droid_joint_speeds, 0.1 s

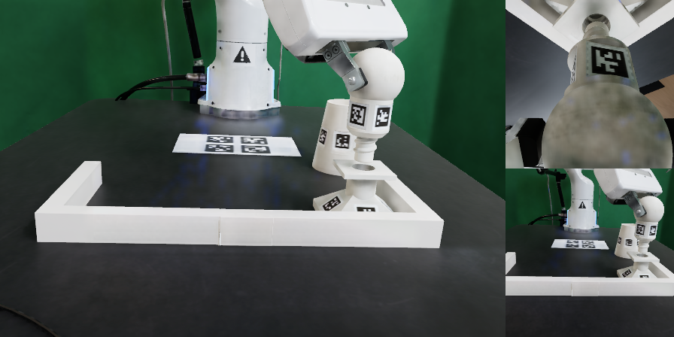R joints -5 22 17 -125 76 166 -64, 597 98 161, 42 41 -81, -70 71 0, 60. Camera 1092 -71 212, -95 9 -30, 8 100 5

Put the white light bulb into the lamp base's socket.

[0.00, 0.00, 0.01, 0.00, 0.00, 0.01, 0.00, 0.77]
